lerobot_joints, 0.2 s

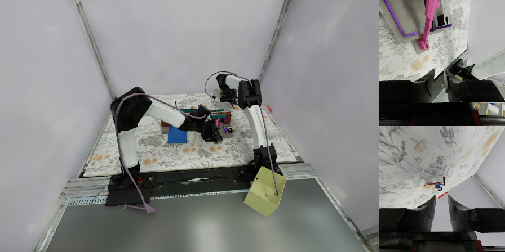R joints 8 147 131 -57 30 -64, 549 -333 59, 33 -45 -83, 84 -26 48, 33. L joints -63 101 55 6 6 -61, 168 -126 88, 26 -73 -63, -20 -68 71, 28. Camera -381 67 707, 73 -6 -69, -8 -100 0
{"right_j1.pos": 8.2, "right_j2.pos": 147.2, "right_j3.pos": 130.8, "right_j4.pos": -56.6, "right_j5.pos": 30.2, "right_j6.pos": -64.2, "right_grip.pos": 38, "left_j1.pos": -62.9, "left_j2.pos": 100.7, "left_j3.pos": 55.2, "left_j4.pos": 6.3, "left_j5.pos": 6.3, "left_j6.pos": -61.3, "left_grip.pos": 32}

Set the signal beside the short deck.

{"right_j1.pos": 8.0, "right_j2.pos": 148.6, "right_j3.pos": 129.9, "right_j4.pos": -55.3, "right_j5.pos": 29.5, "right_j6.pos": -64.8, "right_grip.pos": 38, "left_j1.pos": -62.9, "left_j2.pos": 100.7, "left_j3.pos": 55.2, "left_j4.pos": 6.3, "left_j5.pos": 6.3, "left_j6.pos": -61.3, "left_grip.pos": 33}
